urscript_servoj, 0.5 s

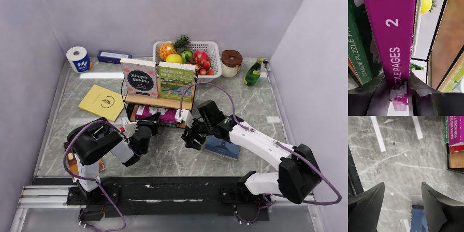R joints 37 74 47 -28 -26 -29, 205 -78 117, 14 66 -74, 97 -25 -4, 59. L joints -49 107 24 66 -40 -99, 327 58 94, 97 -13 -21, 21 -3 98, 24. Camera -185 2 969, 51 -2 -86, -1 -100 2
servoj([0.6454, 1.2997, 0.8145, -0.4954, -0.4617, -0.5051]) # right
rq_move(86) # right
servoj([-0.8609, 1.8631, 0.4267, 1.1601, -0.6953, -1.7314]) # left
rq_move(187) # left

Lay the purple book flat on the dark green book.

rq_move(85) # right
servoj([-0.8288, 1.9523, 0.4573, 1.2537, -0.6698, -1.6914]) # left
rq_move(255) # left
